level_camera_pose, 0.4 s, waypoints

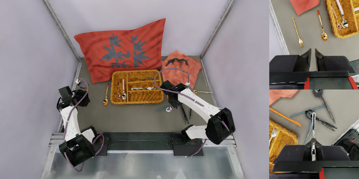R 240 849 371, 40 87 28, 60 -2 -80, 4. L -355 825 402, 19 71 68, 96 -1 -26, 15. Camera 963, -3 86 50, 100 4 0
R560712343540587528560498420004 L411706351519571568596499474015

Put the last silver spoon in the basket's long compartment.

R525713359520587546585509447000
